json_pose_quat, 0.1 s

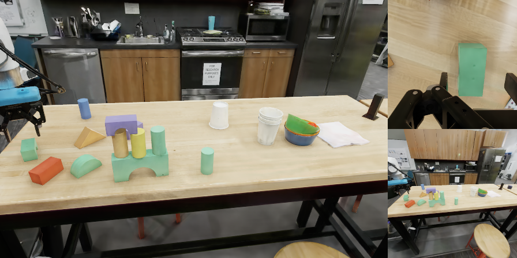R 552 86 69, 0 0 -100, -55 84 0, 72. Camera -56 -476 487, 87 7 -50, 9 -100 3
{"arm": {"position": [0.552, 0.086, 0.069], "rotation": [0.000, 0.284, -0.959, -0.001], "gripper": 0.072}}

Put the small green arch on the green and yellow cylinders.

{"arm": {"position": [0.554, 0.086, 0.048]}}
